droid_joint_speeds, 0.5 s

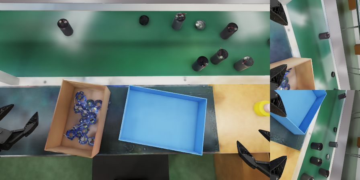R joints 31 -8 -60 -140 -1 42 79, 271 -443 233, 75 31 -59, 40 -91 3, 92. L joints 27 19 41 -140 10 54 -45, 386 407 212, 81 -22 -54, -31 -95 -7, 92. Camera 311 -6 865, 21 -2 -98, -1 -100 2

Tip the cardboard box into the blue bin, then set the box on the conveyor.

[0.00, 0.00, 0.00, 0.00, 0.00, 0.00, 0.00, 0.00, 0.41, 0.12, -0.09, -0.25, 0.74, 0.06, 0.95, 0.00]
